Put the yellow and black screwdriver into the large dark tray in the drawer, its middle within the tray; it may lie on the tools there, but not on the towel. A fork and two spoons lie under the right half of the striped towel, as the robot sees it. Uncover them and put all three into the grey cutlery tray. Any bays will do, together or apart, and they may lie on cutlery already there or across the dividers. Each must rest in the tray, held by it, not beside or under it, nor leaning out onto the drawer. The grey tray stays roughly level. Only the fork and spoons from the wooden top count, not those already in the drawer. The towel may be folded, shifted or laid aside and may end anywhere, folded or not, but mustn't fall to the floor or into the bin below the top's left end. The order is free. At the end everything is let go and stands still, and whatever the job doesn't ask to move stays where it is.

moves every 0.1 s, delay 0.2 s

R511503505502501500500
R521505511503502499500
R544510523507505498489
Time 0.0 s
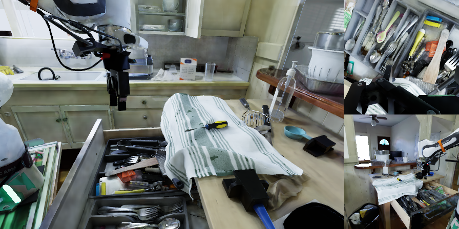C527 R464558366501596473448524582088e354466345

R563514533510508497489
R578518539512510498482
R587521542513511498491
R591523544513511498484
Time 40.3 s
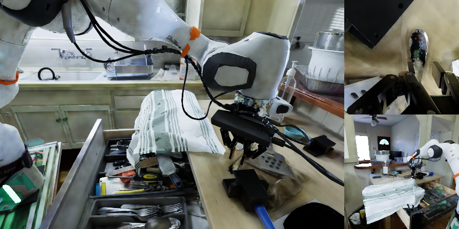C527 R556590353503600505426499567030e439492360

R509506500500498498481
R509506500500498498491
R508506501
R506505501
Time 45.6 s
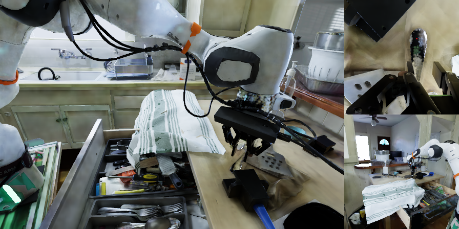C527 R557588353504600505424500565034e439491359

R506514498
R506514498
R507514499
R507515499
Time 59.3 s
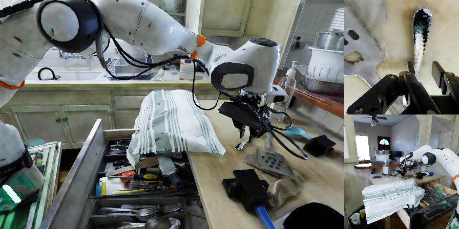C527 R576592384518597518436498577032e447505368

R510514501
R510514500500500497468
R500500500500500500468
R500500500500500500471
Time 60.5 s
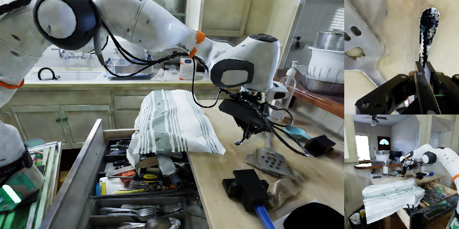C527 R576584384519596519436498577010e443500367

R428471458498513501491
R417489455498515501491
R413502454498516499491
R410506455498516499491
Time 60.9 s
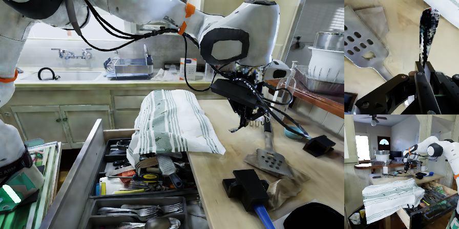C527 R562571373520596517443497582010e431485364

R410505456498516498491
R412502457498516498491
R414500457499516497491
R417498458499516496491
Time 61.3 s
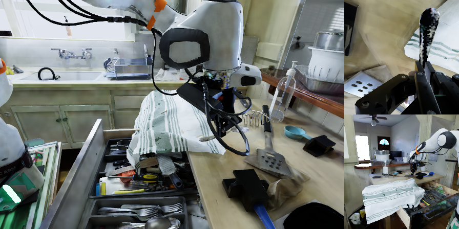C527 R537574359521597513457498590010e411471358

R419497458499516496491
R421496458499516495491
R424497457499517495491
R426498455499517494491
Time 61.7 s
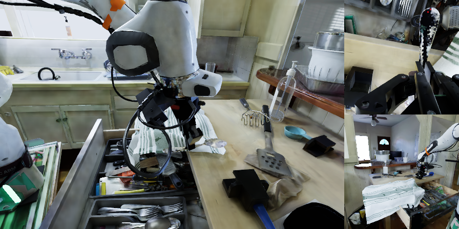C527 R512576346521597508471498596010e391465349

R432510457499517494491
R437522459499516494491
R452541467499511494491
R465556473499507495491
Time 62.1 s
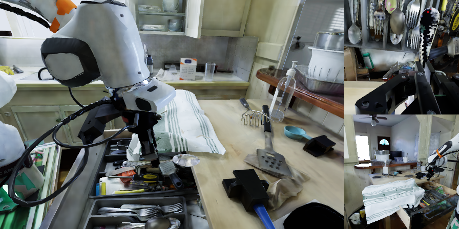C527 R489581334523597505487498599010e373463343

R480569479498504496491
R491576480497501497491
R501577481497501498491
R508576479495500498491
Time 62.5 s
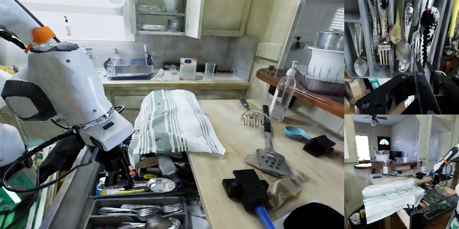C527 R476600331526596506493495600010e374464342

R514567475492500498491e629526592
R519564473490500497491e624535602
R523557475490499495491e614539600
R525554480490498495491e604542594
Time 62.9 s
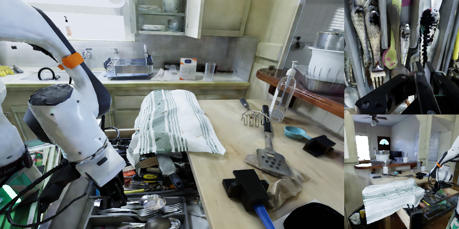C527 R471616330523597510495491599010e391465345

R527548486491498494491e591541584
R530541490491497494491e578540572
R531532491491497494517e563535559
R530523490491496496517e547529544
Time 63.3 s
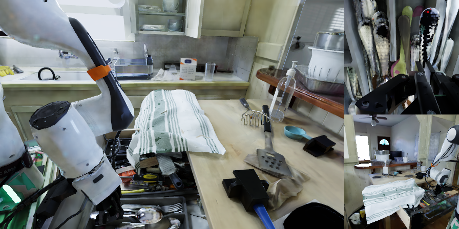C527 R470624328524597508496492600010e406468357

R528513488492497497516
R525505488494497498507
R523500489496498497500
R522497490497498497500
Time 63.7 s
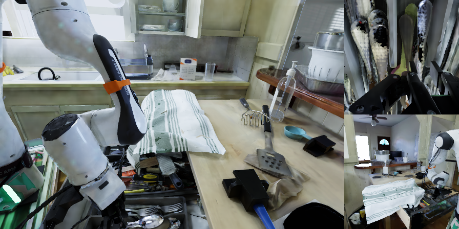C527 R472631328525597504494497600027e415474367

R521497491497499497500
R518498491497499498500
R511499492
R505501494
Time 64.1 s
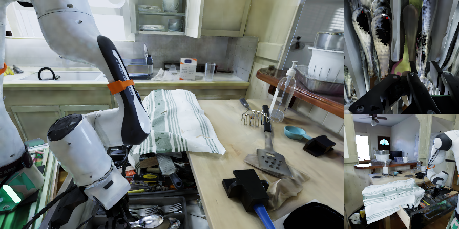C527 R476630327527596503493499600027e417475368

R500501496
R498500498
R498499500
R499498501
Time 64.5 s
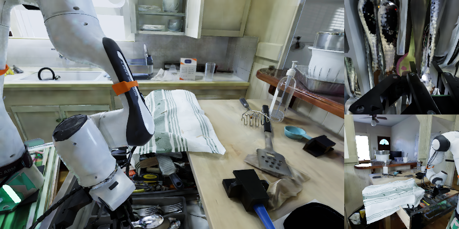C527 R478630325527596501493501600027e419476369

R499498501
R499498502
R499498502
R499498502
R499498502
R499498502
R499498502
R499499502
R498499501
R498500501
hold
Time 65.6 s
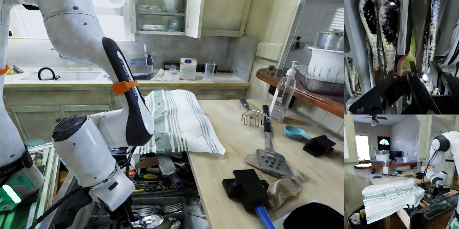C527 R478630325527596502493500600027e418476369

hold
hold
R500490499
R500481499
R501459500
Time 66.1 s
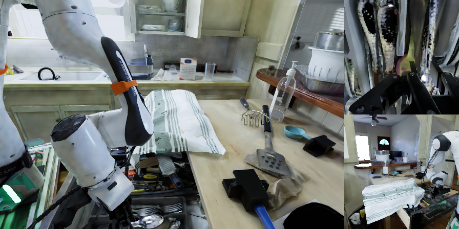C527 R478630326527596502493500600027e417475367

R501440502
R502424507501502499514e383462410
R503412512502502497514e367468420
R504405514502503496522e361476435
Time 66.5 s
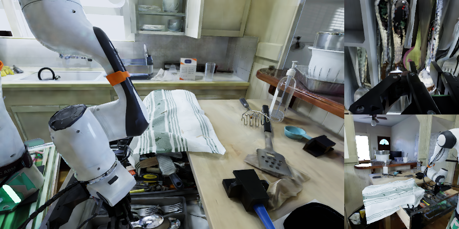C527 R478621322524597500491502600029e408470360

R506393510500503495512e356483452
R506389507498504494517e360489469
R503389502496504495509e368495484
R497402494494505496509e386499496
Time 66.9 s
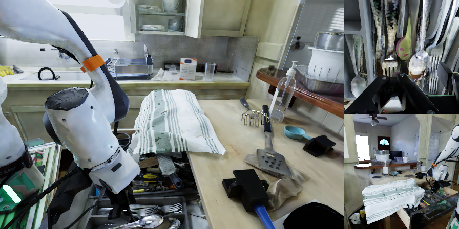C527 R481610327524597508489495599051e390465347

R491423490494506497500e410503504
R488452492496506499500
R489481499498504501500
R492500503499503504500
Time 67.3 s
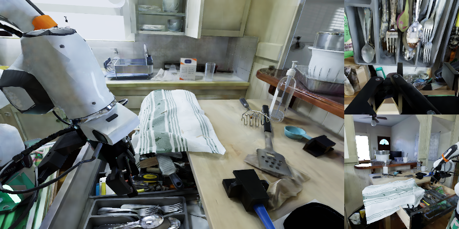C527 R482584325530595504490499600060e366464344

R494507504499503505500
R496509503499503505500
R497508502499503504500
R497508501499502504500
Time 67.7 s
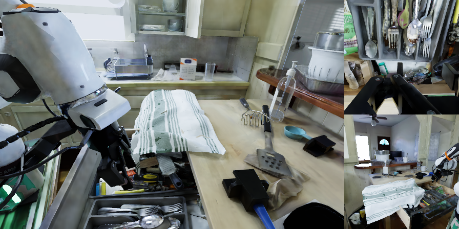C527 R481582326531595504491499600060e360465344

R497508500499502504500
R498507500499502504500
R499506499499502503500
R501504499
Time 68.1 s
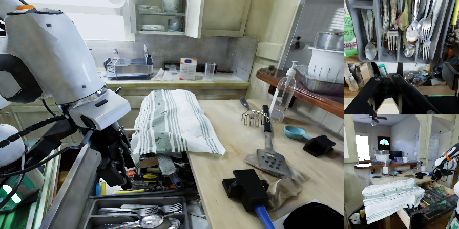C527 R480583326529596503492499600060e360465344

R502501498
R502499498
R503498498
R502498499
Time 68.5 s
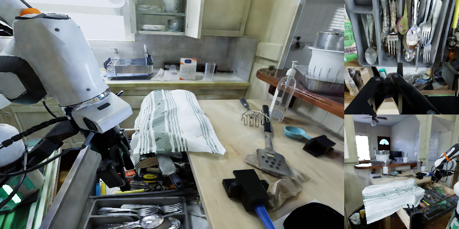C527 R480584326527596502493500600060e361465345

hold
hold
hold
hold
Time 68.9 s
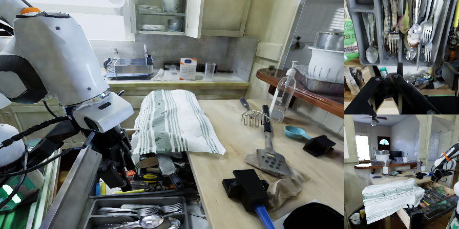C527 R480584326527596502493500600060e362465345

hold
hold
hold
hold
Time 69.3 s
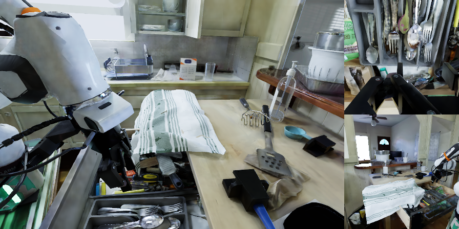C527 R480584326527596502493500600060e362465345

hold
hold
hold
hold
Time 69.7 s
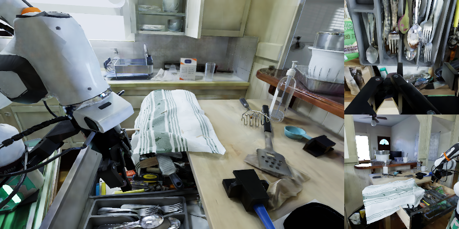C527 R480584326527596502493500600060e362465345

hold
hold
hold
hold
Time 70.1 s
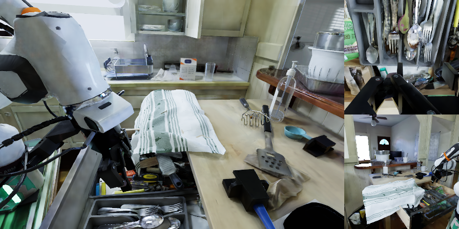C527 R480584326527596502493500600060e362465345

done
